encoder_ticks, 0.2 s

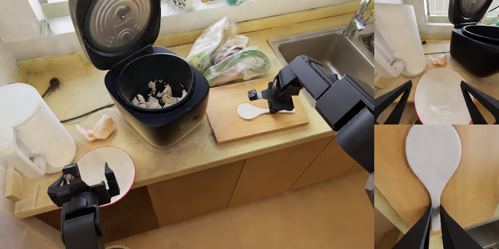R joints -63 28 56 -28 0 69 28, 575 -365 32, 12 -1 -99, 96 -25 12, 16. L joints -1 -6 2 113 6 0 -43, 449 239 146, 94 1 -34, 1 -100 -1, 99. Camera 113 71 773, 54 -15 -83, -27 -96 0
1328,2366,2680,1731,2045,2832,2367,16,2039,1979,2074,3333,2117,2053,1563,99

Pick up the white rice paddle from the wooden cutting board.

1351,2382,2642,1702,1980,2824,2441,13,2039,1979,2074,3333,2117,2053,1563,99
